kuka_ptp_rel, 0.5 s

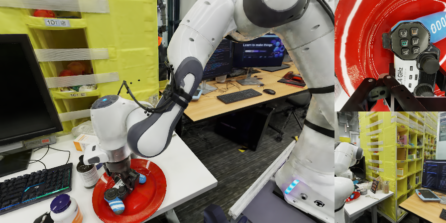R joints 23 39 29 -111 -29 143 -44, 478 -385 28, 0 0 -100, -40 92 1, 57. Camera 579 -16 533, -55 -68 -49, -78 63 0

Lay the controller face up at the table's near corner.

PTP_REL {A1 -4.21, A2 -5.90, A3 3.44, A4 -4.72, A5 2.09, A6 -1.36, A7 -3.18}
GRIP(16.3)
